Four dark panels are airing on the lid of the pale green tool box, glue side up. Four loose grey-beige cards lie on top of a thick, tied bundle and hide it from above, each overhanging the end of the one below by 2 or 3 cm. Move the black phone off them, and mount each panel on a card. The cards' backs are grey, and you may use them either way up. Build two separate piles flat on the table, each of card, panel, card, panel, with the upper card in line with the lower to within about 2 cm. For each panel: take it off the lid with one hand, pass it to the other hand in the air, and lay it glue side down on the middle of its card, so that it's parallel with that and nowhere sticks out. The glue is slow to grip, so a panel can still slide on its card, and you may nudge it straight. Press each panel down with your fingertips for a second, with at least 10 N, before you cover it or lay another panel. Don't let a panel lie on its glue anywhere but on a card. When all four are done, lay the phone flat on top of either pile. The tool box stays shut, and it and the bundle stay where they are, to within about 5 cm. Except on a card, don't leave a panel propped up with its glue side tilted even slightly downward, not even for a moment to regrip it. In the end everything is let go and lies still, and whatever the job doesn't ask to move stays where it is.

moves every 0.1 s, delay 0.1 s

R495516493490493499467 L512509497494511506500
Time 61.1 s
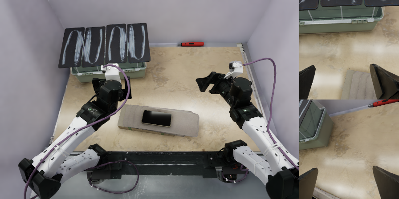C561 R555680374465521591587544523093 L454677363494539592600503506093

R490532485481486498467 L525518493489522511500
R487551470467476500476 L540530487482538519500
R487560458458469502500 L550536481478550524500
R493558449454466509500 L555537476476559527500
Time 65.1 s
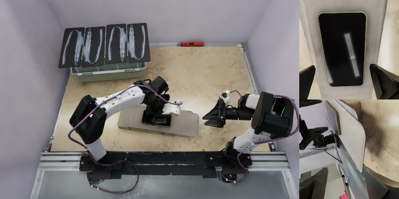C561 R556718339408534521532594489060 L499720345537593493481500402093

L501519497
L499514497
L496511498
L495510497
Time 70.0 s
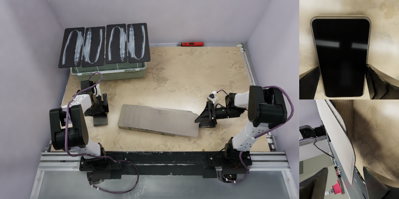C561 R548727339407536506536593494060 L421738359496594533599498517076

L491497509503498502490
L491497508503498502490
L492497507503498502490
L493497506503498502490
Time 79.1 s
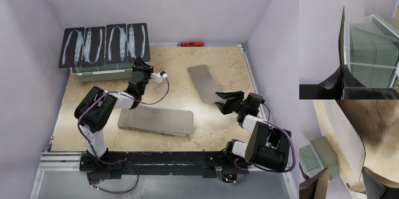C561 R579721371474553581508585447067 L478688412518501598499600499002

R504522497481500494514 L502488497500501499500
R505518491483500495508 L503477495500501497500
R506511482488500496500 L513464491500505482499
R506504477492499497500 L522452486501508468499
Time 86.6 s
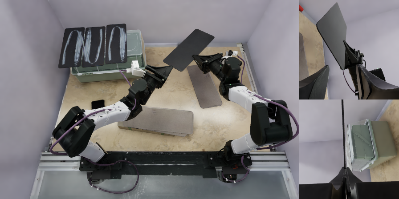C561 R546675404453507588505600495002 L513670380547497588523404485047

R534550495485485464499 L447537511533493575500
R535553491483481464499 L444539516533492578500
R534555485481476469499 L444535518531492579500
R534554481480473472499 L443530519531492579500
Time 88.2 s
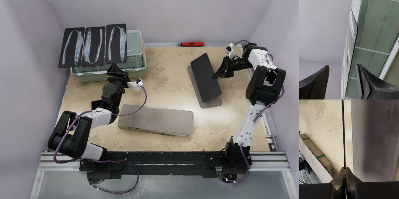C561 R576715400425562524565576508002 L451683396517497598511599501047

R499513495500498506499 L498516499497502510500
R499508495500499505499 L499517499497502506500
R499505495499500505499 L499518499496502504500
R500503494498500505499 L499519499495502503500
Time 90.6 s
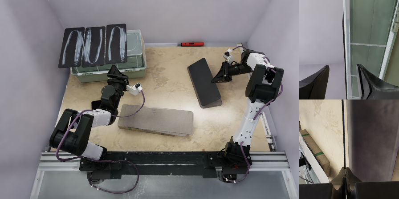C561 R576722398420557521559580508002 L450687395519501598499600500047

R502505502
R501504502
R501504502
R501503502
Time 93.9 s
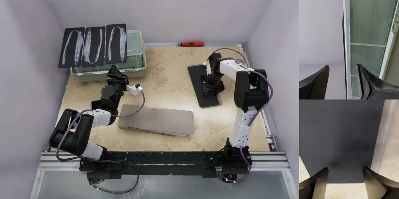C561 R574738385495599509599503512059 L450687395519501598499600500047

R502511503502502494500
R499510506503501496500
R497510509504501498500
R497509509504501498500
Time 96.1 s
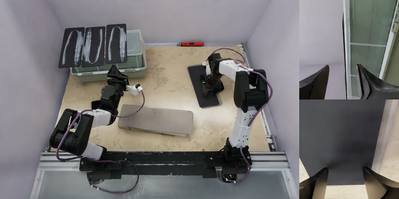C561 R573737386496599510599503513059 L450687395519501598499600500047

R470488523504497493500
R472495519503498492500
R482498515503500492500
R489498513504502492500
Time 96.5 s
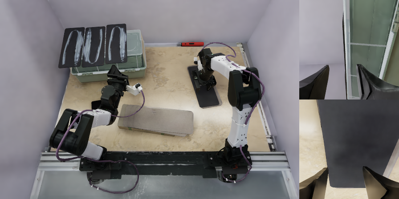C561 R563735392496599512598502519059 L450687395519501598499600500047

R497496510504503493500
R500494510504503494500
R501492510504503494500
R501492509504502495500
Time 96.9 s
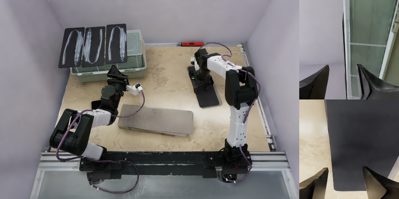C561 R561736392498599512598500519059 L450687395519501598499600500047

R501492508504502495500
R501493507504502495500
R500493506503502496500
R500495504502501497500
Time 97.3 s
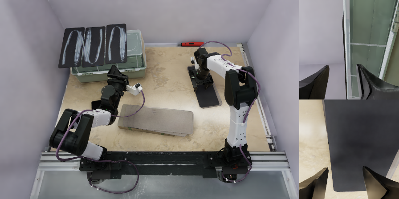C561 R562735394501599514598497519059 L450687395519501598499600500047

R500496502
R501499500
hold
hold
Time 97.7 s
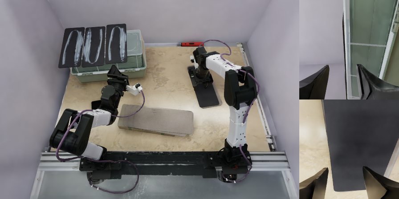C561 R562734395503599515598494518059 L450687395519501598499600500047

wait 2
R500503500
R499506500
R499509500
R500512500
R499515500
R500517499
R500515498
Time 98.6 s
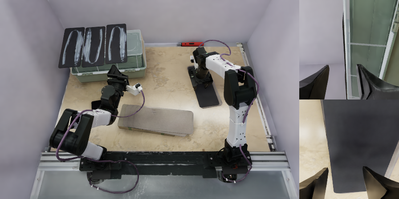C561 R562735395503599516598494517059 L450687395519501598499600500047

R500513497
R500510497
R500509497
R500509496
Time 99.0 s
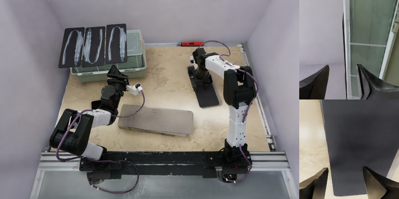C561 R561737395503599516598494517059 L450687395519501598499600500047

R501509496
R500508496
R500505498
hold
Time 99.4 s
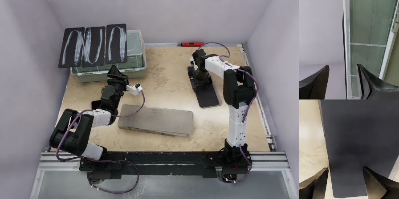C561 R562738394503599515598494517059 L450687395519501598499600500047

hold
hold
hold
hold
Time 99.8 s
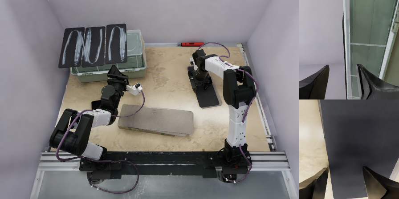C561 R562739395503599516598494517059 L450687395519501598499600500047

R501499499500500500479
R501499499500500500479
R501499499500500500485
hold
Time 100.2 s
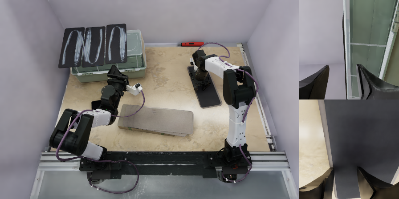C561 R562739394503599515598494518039 L450687395519501598499600500047

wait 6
R501491499
R502484499
R508480495500501501500
R514476492500502502500
R521476488501503504500
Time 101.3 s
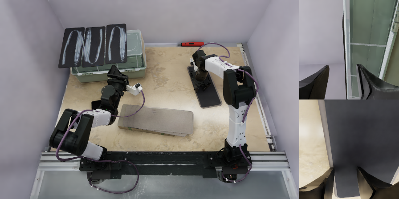C561 R562738393503599514598494518039 L450687395519501598499600500047

R529479485501505505500
R529487485501505505500
R524493488501504504500
R513501495502502503500
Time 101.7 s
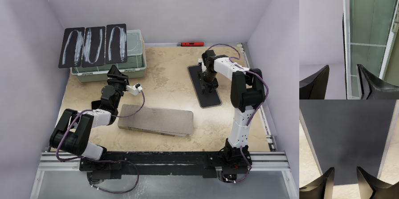C561 R571735388501599512599497512039 L450687395519501598499600500047

R505505500503500503500
R500508505504499503500
R499510508504500503500
R500510506502500502500
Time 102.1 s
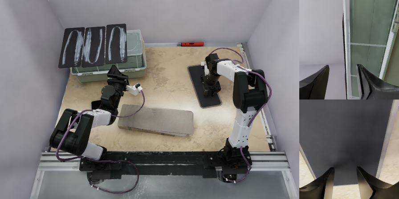C561 R573738385500599511599498512039 L450687395519501598499600500047

R501512502500501501500
R501510503500501501500
R501510506502501501500
R501509506
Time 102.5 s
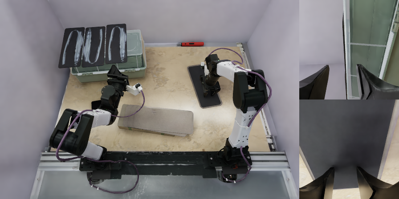C561 R573739386499599513599499512039 L450687395519501598499600500047

R501509505
R501509505
R501509505
R501509505
R501509505
R501509505
R501509505
R501509505
R501509505
R501509506
R501509505
R501509505
R503521490494501500500
R504534475487501499500
R504533475488501499500
R504533476488501499500
R504532476488501499500
R504532476487501499500
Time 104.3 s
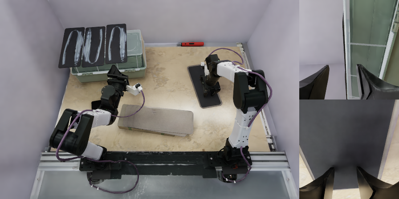C561 R573739386499599514599499512039 L450687395519501598499600500047

R504532476487501499500
R504533476487501499500
R504532476487501499500
R504532476487501499500
R504532476487501499500
R504532476487501499500
R504532476487501499500
R504532476487501499500
R503504489493500500500
R501476503499500501500
R496461501500497507500
R491446502503493514500
R484444492505491527500
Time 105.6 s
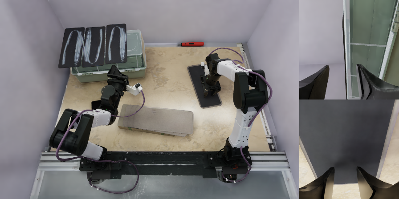C561 R573737384499599511599500513039 L450687395519501598499600500047

R480446480506490538500
R474458458500495549500
R468472436493498556500
R459478424486503560500
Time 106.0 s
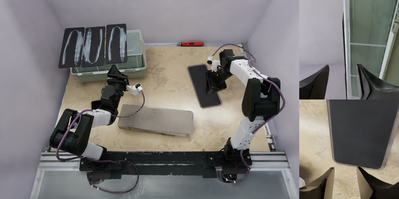C561 R570723381471594516595526519039 L450687395519501598499600500047

R452475424484507563500
R451470436486509558500
R454468446489510553500
R461470461494508543500
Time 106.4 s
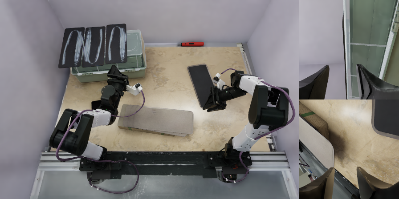C561 R560723354425566505566575500039 L450687395519501598499600500047

R467474470497506536500
R478478488502504525500
R487481500504503517500
R493483507505502511500
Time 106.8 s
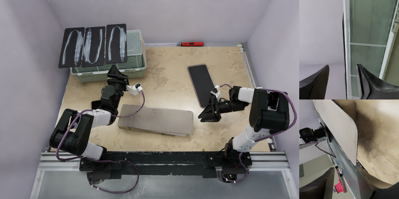C561 R551720342410543505542590490039 L450687395519501598499600500047

R496485507504502508500
R496487505503502507500
R497488505503501506500
R497490504503501505500
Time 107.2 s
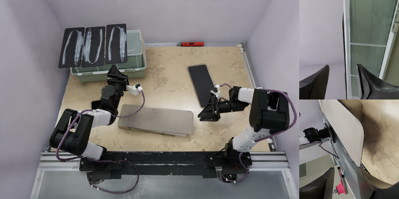C561 R550718343408539507538592492039 L450687395519501598499600500047

R498492503502501504500
R499495502
R500497502
hold
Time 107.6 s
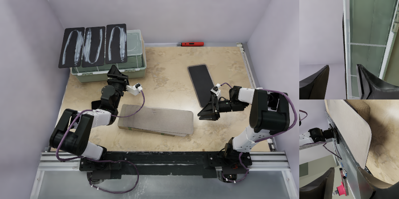C561 R550716344406534509534594494039 L450687395519501598499600500047

hold
hold
R500508501499500499521 L499499508
R500517502500500499521 L499499516
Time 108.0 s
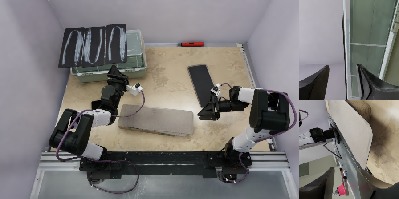C561 R550716344406534509533594494039 L450687395519501598499600500047

R499525502500500499516 L498499525
R499532501 L496497529
R495531497 L496496529
R492527495497498500500 L497495528
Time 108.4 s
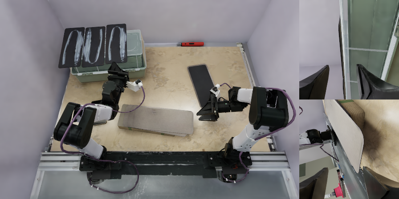C561 R550719345407534510534594496059 L450689401518502598499600498047

R486519495498496500500 L498495527
R481514496498494500500 L498496525
R478511495497493500500 L498498517
R478509495497493500500 L499499509
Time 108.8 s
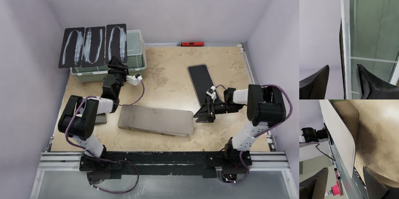C561 R546725344406535505535594497059 L449688410517501598499600499047

R485508496496496500500 L499499504
R492507497496499500500 L499498503
R497506498496501500500 L499498503
R498506497496501500500 L499499503
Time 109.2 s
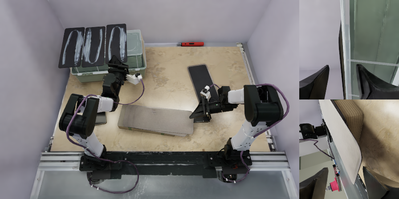C561 R542725344406535501535594499059 L449688411518501598499600499047

R498506495496500500500 L499499502
R498506494496500500500
R498506494497500500500
R499504495
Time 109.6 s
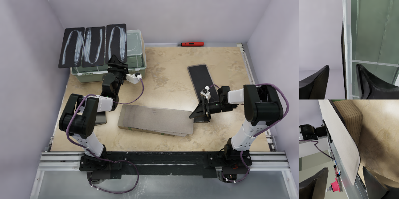C561 R542726344406535501535594498059 L449687411519500598499600500047

R499502498
hold
hold
hold
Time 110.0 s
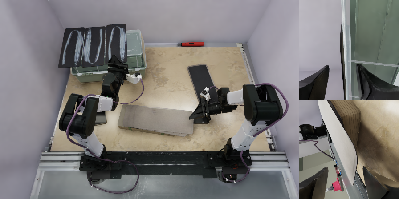C561 R541727343406535500535594496059 L449688411519501598499600499047

hold
hold
R500500500500500500460
R500500500500500500460
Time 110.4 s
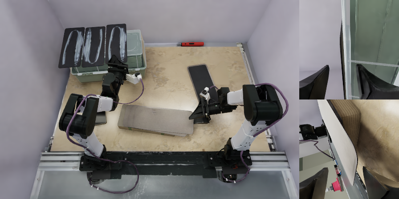C561 R541727343406535500535594496054 L449688411519501598499600499047

R500500500500500500460
R500500500500500500479
R500500500500500500483
R500501500500500500494
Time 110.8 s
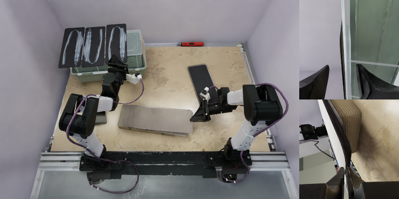C561 R541726343406534500534594496007 L449688411519501598499600499047

R501502500500500499494
R501503500500500499495
R501502500
R501502500
R501502500
R501502500
R499488499499500501495
R497473499499500504495
R495456498497500506495
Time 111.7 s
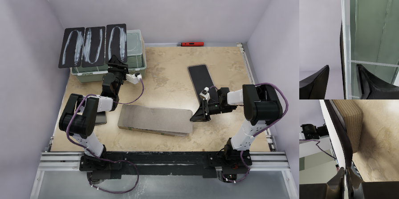C561 R541726343406533500533594495006 L449688411519501598499600499047

R493441498497500508495
R495432504497503507495
R498430508498506505496
R508436517500515502497
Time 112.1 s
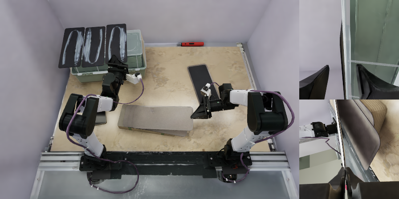C561 R540715343405530500530595496004 L449688411519501598499600499047

R518443524501523499498
R530459532502533497498
R539473538503539495498
R543487540501542495498
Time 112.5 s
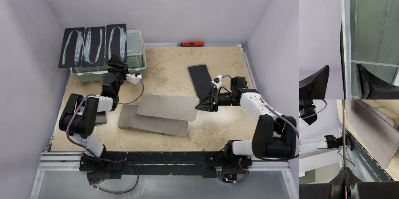C561 R545698348408531523531595493003 L449688411519501598499600499047

R545493543500543495498
R548495546501543496498
R550494547501544497498
R552494545502544499498
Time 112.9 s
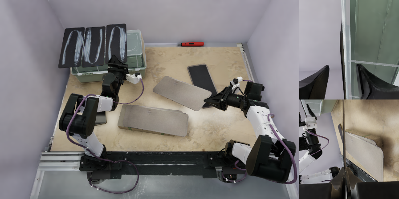C561 R556698356423537552531593480003 L449688411519501598499600499047

R552493544502544501498
R548493538503540502498
R544492534503536503498
R538490528504530503498
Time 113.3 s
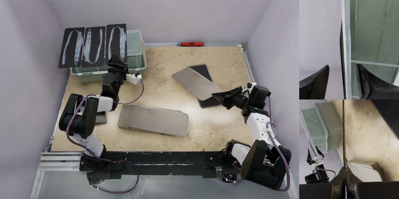C561 R570702366452542577519591463003 L449688411519501598499600499047

R533489524505525503498
R525487519506518501498
R518485515507512500498
R513484511507508499498
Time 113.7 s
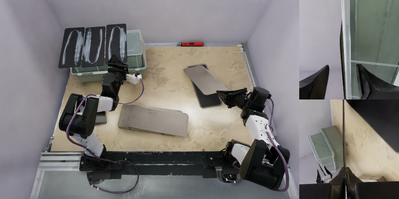C561 R576704370466543584509590457003 L449688411519501598499600499047

R510485509507505498498
R509486508507504498498
R508486507507503498498
R507486507507503498498
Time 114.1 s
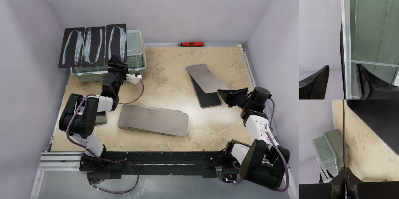C561 R578704372470543585507590457003 L449688411519501598499600499047

R505489505506502498498
R503491503504501498498
R501495501
hold
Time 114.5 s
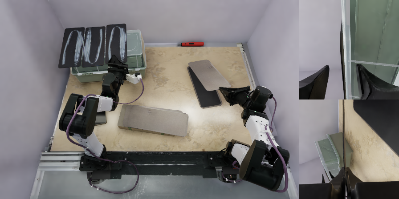C561 R580700373473538588507592462003 L449688411519501598499600499047

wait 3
R500508499
R501515498
R501521497
R501526496
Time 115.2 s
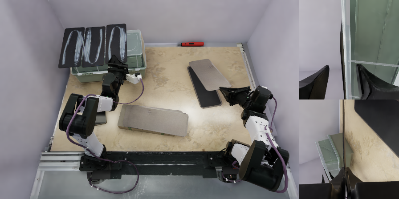C561 R580701373473537589507593463003 L449688411519501598499600499047

R499523497
R499518499
R498514500
R498512500
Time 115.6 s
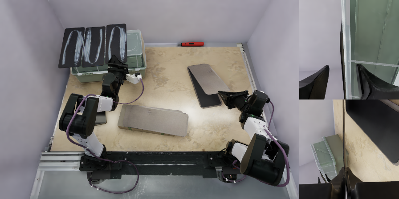C561 R580709372474539588506592461003 L449688411519501598499600499047

R498508499
R498505499
R498503499
R498504499
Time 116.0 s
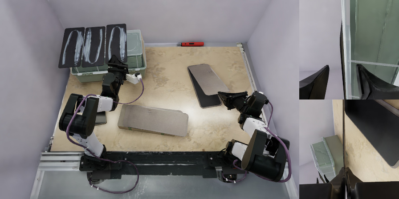C561 R581710372474538589507592462003 L449688411519501598499600499047

R497505498
R497506497
R497505497
R497503498
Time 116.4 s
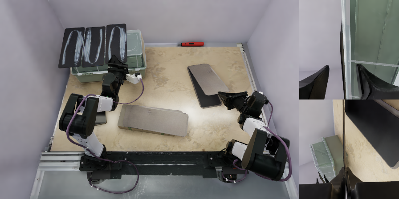C561 R581711372474538589507592463003 L449688411519501598499600499047

R498501499
hold
hold
hold
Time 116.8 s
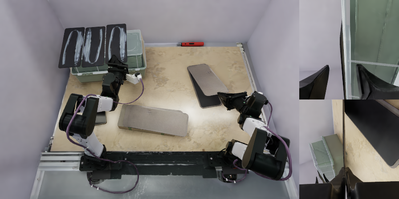C561 R580711372473538589507592463003 L449688411519501598499600499047

hold
hold
hold
R501511500494500499540 L500500500500500500460
R501522499488501498540 L500500500500500500460
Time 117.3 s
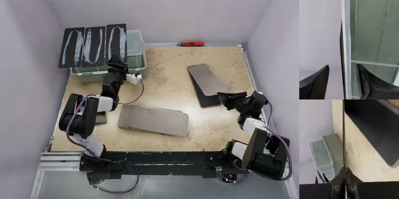C561 R580711372473538588508592463005 L449688411519501598499600499042

R501532499481501497540 L500500500500500500464
R502536501476502496540 L500500500500500500492
R502531504475502494540
R501528505476501493537
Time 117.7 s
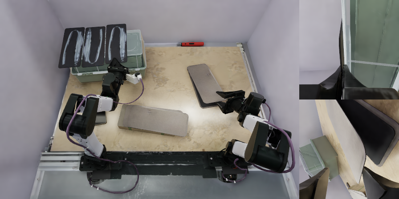C561 R580720371473552581508585449067 L449688411519501598499600499002

R502523499479501494514 L501489499500500498500
R504519493482501495508 L502478497499500496499
R505512484487502496500 L509463496501501481499
R505505479491501497500 L515451493503502467499
